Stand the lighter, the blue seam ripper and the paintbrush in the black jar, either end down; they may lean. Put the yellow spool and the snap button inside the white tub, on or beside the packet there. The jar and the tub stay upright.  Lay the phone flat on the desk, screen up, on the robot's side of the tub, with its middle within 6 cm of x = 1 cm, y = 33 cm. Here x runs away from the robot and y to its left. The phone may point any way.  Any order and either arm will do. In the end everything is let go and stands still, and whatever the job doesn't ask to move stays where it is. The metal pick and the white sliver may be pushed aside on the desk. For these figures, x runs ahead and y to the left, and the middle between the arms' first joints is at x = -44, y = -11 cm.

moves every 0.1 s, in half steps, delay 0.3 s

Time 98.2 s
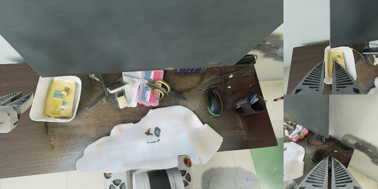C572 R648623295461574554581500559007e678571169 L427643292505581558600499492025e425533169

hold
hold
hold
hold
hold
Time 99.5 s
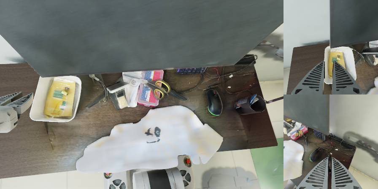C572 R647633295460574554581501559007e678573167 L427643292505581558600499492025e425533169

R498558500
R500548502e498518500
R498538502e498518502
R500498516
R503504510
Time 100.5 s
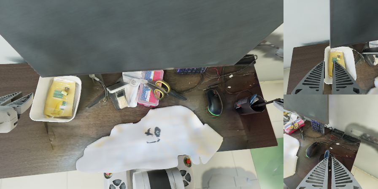C572 R647653295460574554581501559007e678577166 L427643292505581558600499492025e425533169

R498512500e498518500
R501494512
R501500506
R502502502
hold
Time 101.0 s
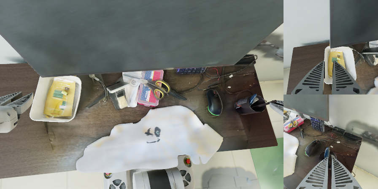C572 R647657294460575553581502558007e678579166 L427643292505581558600499492025e425533169

hold
hold
hold
hold
hold
R500500500500500500516
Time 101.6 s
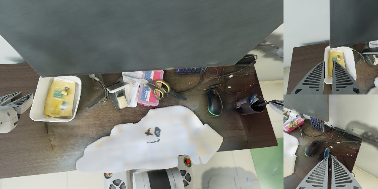C572 R647658295460574554581501559007e678579166 L427643292505581558600499492025e425533169

R500500500500500500516
R500500500500500500510
hold
hold
hold
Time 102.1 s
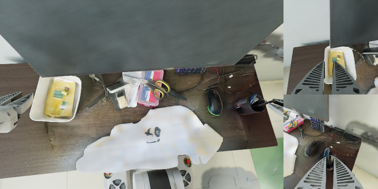C572 R647658295460574554581501559021e678579166 L427643292505581558600499492025e425533169

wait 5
R507460491500500500540
R512418481500500500540
R492420479498502500540
R470440481496504500540
R447468492496504500540
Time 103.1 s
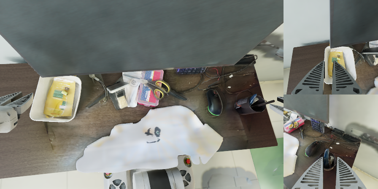C572 R648652294460574554581500559048e678579166 L427643292505581558600499492025e425533169

R432490499498502502527e496512516
R426496500498502500512e496514522
R427484508
R427490504498502500500
R428498500496502500500
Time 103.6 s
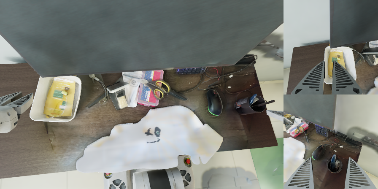C572 R637642292462576553582501557109e678579166 L427643292505581558600499492025e425533169

R428498500496502498500
R428498500
R426498500496502498500e494484540
R425498502e493502547
R428476514502502498500
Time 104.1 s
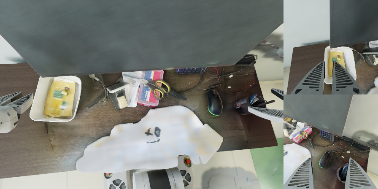C572 R619641293464577554584501554111e677578173 L427643292505581558600499492025e425533169

R423458526506502499500
R417452527506502499500e484520573
R408452528506504499500e471548585
R396450527506502501500e451572597
R383450525506500501500e438574604
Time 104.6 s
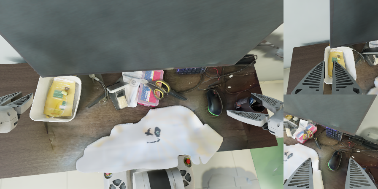C572 R605646291467580550585503552111e676578182 L427643292505581558600499492025e425533169

R381450525506498501500e437554600
R397450525508498503500
R416468517504500502500
R417482507500500502500
R419484507500502502500e474472557
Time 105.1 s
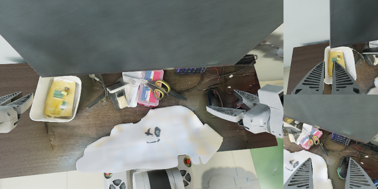C572 R585643294471581551588501548111e665591201 L427643292505581558600499492025e425533169

R419486507500502502500e492432557
R429464522504504500500
R427458526504504502500
R423460524504504502500
R423468520e463418560
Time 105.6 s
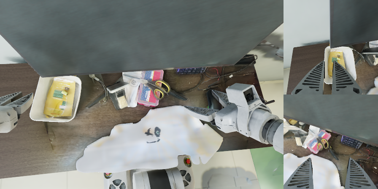C572 R567646293473583549588501547111e658590214 L427643292505581558600499492025e425533169

R421466520504502500500
R418468517
R419484509500502500500
R421492503e432444547
R421488505500502500500
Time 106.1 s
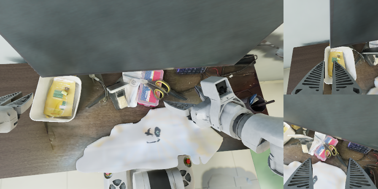C572 R548642296475583550590501544111e648572229 L427643292505581558600499492025e425533169

R419488505500502500500
R422500499498502500500e422464532
R424500498498502498500e421466527
R419496501498502500500
R422502497
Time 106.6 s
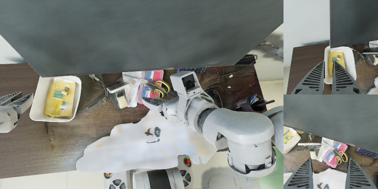C572 R530642298477584549591501541111e632562239 L427643292505581558600499492025e425533169

R452504495
R457504491496502500500e451468507
R454504495e443460504
R447490502
R468496497
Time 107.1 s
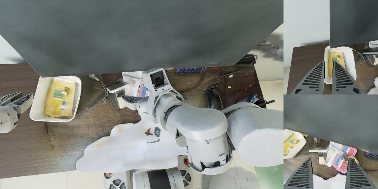C572 R515642299478584549592501540111e617559244 L427643292505581558600499492025e425533169

R477504491498500500500e468474498
R475504493496502500500e464466498
R470492499
R476498497
R483504494e474474495
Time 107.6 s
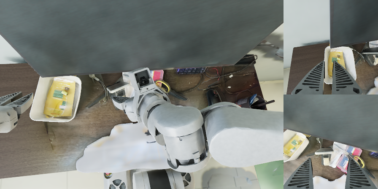C572 R507643299480585548593501538111e606552244 L427643292505581558600499492025e425533169

R485504492e474466495
R482492498
R484498496
R487504494498502500500
R491504493e480486496
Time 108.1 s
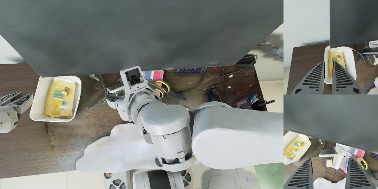C572 R503643299480585548593501537111e600547243 L427643292505581558600499492025e425533169

R495506491e488486497
R494498497
R496500496
R499502494
R499502494
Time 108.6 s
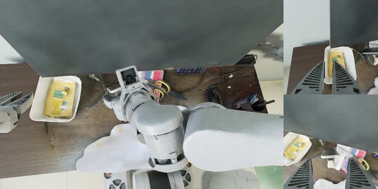C572 R501643299481585548593500537111e597545243 L427643292505581558600499492025e425533169

R498502496
hold
hold
hold
R497520508500494500500
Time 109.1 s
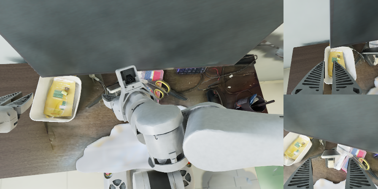C572 R501643299480586548593501537111e597545243 L427643292505581558600499492025e425533169

R494536517500490498500
R498530514500494498500
R497526510498494498500
R496528514500494498500
R498528514500494498500
R499522508
R499516506
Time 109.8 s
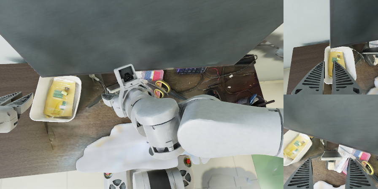C572 R499648302478586546591501541111e596548243 L427643292505581558600499492025e425533169

R499516506
R499516506
R499514506
R499512506
R499512506
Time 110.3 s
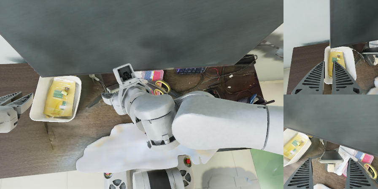C572 R498652304477586546590501543111e594551243 L427643292505581558600499492025e425533169

R500512504
R502510502
R502506500
R502504500
R502504502
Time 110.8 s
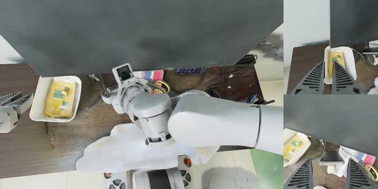C572 R498654305477586546590501543111e593553243 L427643292505581558600499492025e425533169

R502502502
R502502500
R502502500
hold
R506502503500500500460
R510500505500500500460
R506500503500500500460
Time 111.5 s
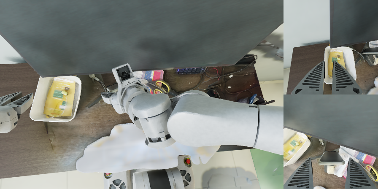C572 R498655305478586546590501543111e593553243 L427643292505581558600499492025e425533169

R504500500500500500460
R502500500500500500460
R502500500500500500460
hold
hold
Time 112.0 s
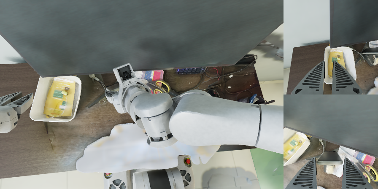C572 R499655306477586546590501544085e594553243 L427643292505581558600499492025e425533169

R504488500
R504476498
R495464493
R483456486
R462456476
R449458466
R442460461
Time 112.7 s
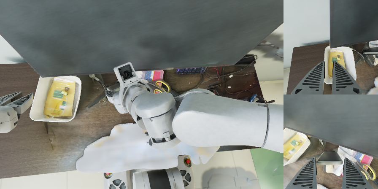C572 R499651305478586546590500544085e594551243 L427643292505581558600499492025e425533169

R444460464
R451466454502496502490
R458472445504492504490
R477482437503488506490
R493488433505486509490
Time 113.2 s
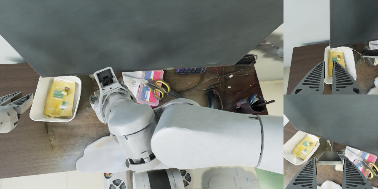C572 R488643296477586546590500544085e587547241 L427643292505581558600499492025e425533169

R501492436505484509490
R503494434505484509490
R507496436505484509490
R505498434505482511490
R501500436507480511490
